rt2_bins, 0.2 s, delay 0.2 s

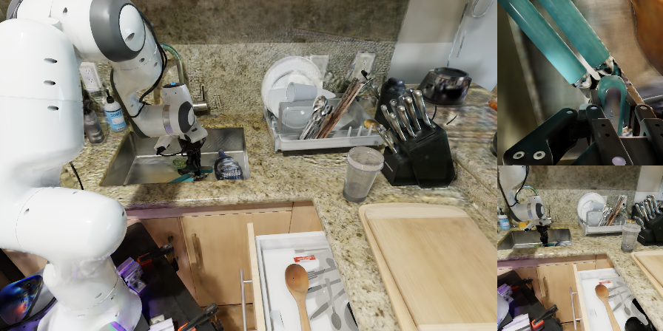R 446 331 110, 9 -7 -99, 67 74 0, 26. Camera 53 -447 779, 51 61 -61, 77 -64 0

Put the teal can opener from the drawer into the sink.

0 127 127 117 130 129 128 254
